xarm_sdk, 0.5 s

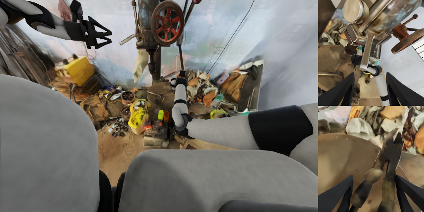R 714 -115 324, 75 -26 -61, -32 -95 1, 58. L 553 286 686, 52 -83 -21, -53 -50 68, 44. Base. Camera 64 61 756, 69 1 -72, 1 -100 0
right.set_servo_cartesian([713.7, -115.3, 323.5, 179.1, -52.5, -17.7])
right.set_gripper_position(548)
left.set_servo_cartesian([552.5, 285.6, 686.5, 107.1, -44.3, 19.7])
left.set_gripper_position(417)
base.move(0.0, 0.0, 0.0)

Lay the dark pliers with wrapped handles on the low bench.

right.set_servo_cartesian([714.8, -113.7, 327.3, 179.4, -52.8, -17.9])
right.set_gripper_position(165)
left.set_gripper_position(426)
